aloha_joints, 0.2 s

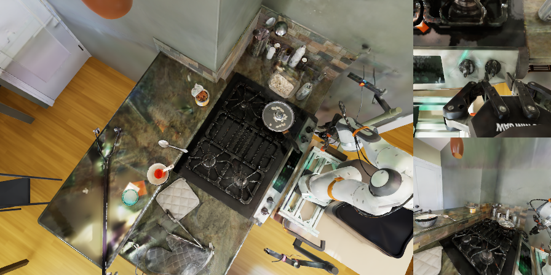R joints -37 -22 -47 -170 38 154 62, 133 -311 50, 52 0 -86, 0 -100 0, 40. Camera 520 386 1540, 12 -19 -97, -85 -53 0
[-0.642, -0.388, -0.827, -2.969, 0.668, 2.695, 1.083, 0.45]

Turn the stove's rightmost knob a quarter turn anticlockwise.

[-0.631, -0.377, -0.835, -2.962, 0.675, 2.695, 1.076, 0.45]
